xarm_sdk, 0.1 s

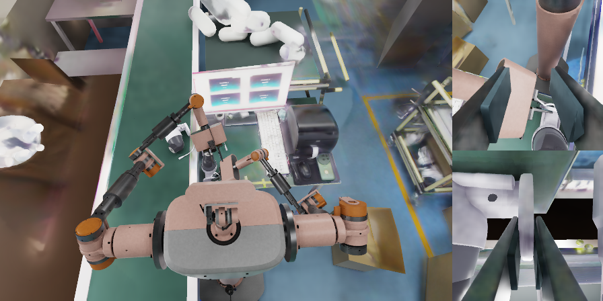R 392 52 63, -5 73 -68, -100 -6 1, 8. L 388 21 277, -63 -28 -72, -29 95 -11, 32. Camera -160 -15 1309, 50 0 -87, -5 -100 -3
right.set_servo_cartesian([392.0, 52.4, 62.6, 179.0, 46.9, -87.3])
right.set_gripper_position(89)
left.set_servo_cartesian([387.8, 21.4, 277.5, -171.6, -42.9, -168.5])
left.set_gripper_position(345)

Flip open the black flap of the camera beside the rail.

right.set_servo_cartesian([391.9, 51.3, 58.9, 178.9, 46.5, -87.4])
right.set_gripper_position(0)
left.set_servo_cartesian([386.3, 21.2, 274.7, -171.4, -43.3, -168.5])
left.set_gripper_position(343)
